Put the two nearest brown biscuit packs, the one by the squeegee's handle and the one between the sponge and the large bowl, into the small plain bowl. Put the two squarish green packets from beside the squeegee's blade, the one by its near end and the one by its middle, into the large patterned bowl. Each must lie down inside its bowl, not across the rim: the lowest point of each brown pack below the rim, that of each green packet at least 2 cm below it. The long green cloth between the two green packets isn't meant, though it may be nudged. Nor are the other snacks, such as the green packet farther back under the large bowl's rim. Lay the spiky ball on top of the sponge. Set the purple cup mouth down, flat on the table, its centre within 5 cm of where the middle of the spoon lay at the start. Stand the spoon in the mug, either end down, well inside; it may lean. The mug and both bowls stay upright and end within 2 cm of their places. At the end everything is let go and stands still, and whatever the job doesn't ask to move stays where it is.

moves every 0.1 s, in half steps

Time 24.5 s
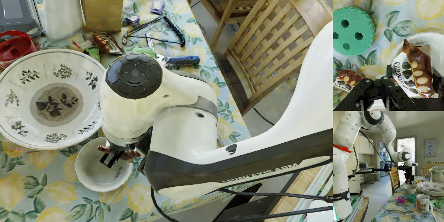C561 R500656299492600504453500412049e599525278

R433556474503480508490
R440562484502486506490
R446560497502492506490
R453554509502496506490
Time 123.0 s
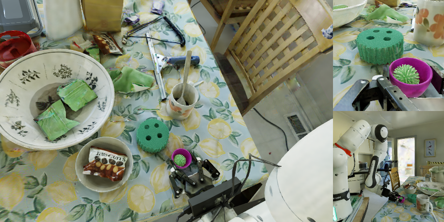C561 R542677303461533586591501541057e583539271

R499412498481498504490
R495408503478498503490
R492412506475498506490
R481430508467498506490
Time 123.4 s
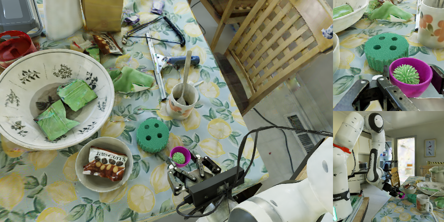C561 R539669302461546580591507540057e595526271

R473446510463498507490
R464462511457500506490
R459472512455502505490
R450480513455504505490
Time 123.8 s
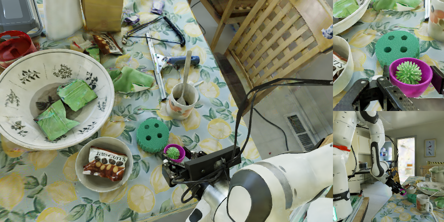C561 R534665302460563566591518537057e607519273

R443484513452506505490
R440490513452506505490
R439494511451508503490
R445498512452508502490
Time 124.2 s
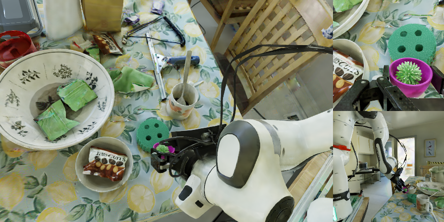C561 R526663303460578548591528530057e611517277

R449504512454508501490
R460514509457510499490
R467522506459512497490
R477528506460512496490
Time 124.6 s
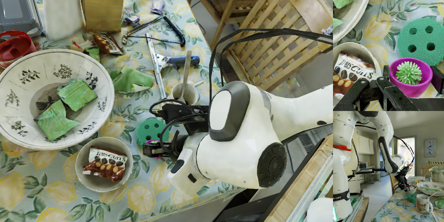C561 R522662304461587531592534522057e611519283

R483530504462512495490
R487530507464510494490
R490528507465510496490
R493528507467510494490
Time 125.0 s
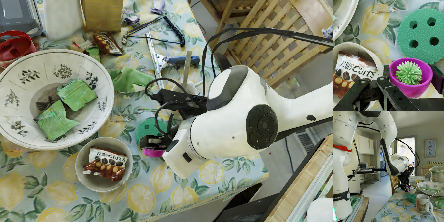C561 R520663305463592515593536512057e611521288

R496528508467510494490
R503530505467510492490
R512532499464508491490
R518532494465508488490
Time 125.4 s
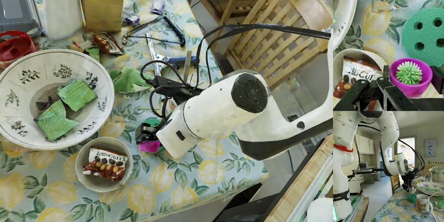C561 R518663307463593502593537504057e614524297

R521532495464508487490
R518532487465506486490
R513530481464506487490
R509528479464506487490
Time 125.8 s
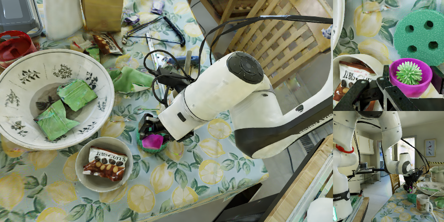C561 R520664309465593491594534497057e624529309

R504526478464506487490
R501524477464504487490
R501524477464504487490
R500522476464504487490
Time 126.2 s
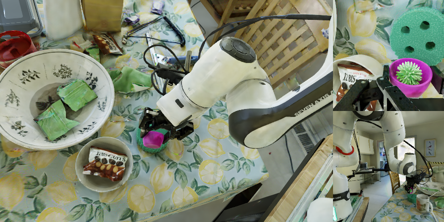C561 R520665311467592480595531490057e631535318

R501522474464504487490
R500520473462502485490
R502518472461502486490
R501516470461502486490
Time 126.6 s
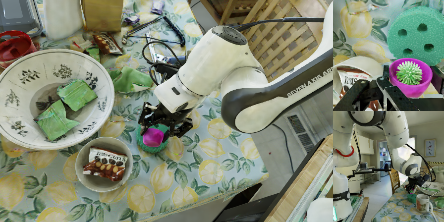C561 R520666312470590470595527484057e635541324

R502514469461502486490
R503514466461500486490
R503514466460500485490
R502512464460500485490
